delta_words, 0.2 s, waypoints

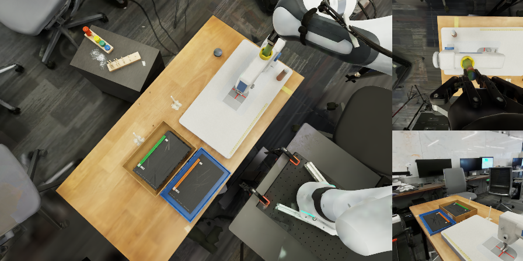R 286 694 472, 2 100 2, -61 3 -80, 25. Camera 1007, 0 98 19, 100 0 0

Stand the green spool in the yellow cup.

R up 2 near 1 tipnear 2 tipleft 1 close 25
